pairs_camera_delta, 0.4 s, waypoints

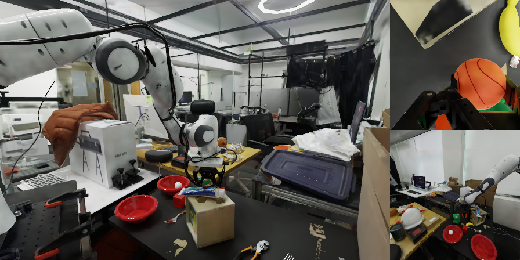R 60 279 856, 1 99 11, -97 -1 26, 55. Camera 519, -2 -98 -19

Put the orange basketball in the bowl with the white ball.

position x=-5 y=-8 z=-4 rotation rx=-0.2 ry=+0.7 rz=+1.3 grip=-39
